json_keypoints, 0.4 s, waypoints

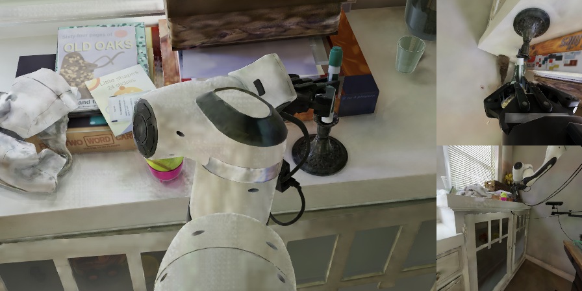R 669 -400 153, 30 -89 -35, 89 39 -24, 16. Camera 88 -14 770, 63 -23 -74, -34 -94 0
{"arm": {"points": [633.3, -293.7, 194.9, 653.7, -407.4, 157.8, 685.3, -393.3, 149.2]}}

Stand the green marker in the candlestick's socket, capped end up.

{"arm": {"points": [642.5, -297.7, 179.6, 670.4, -408.6, 141.9, 688.5, -400.6, 137.2]}}
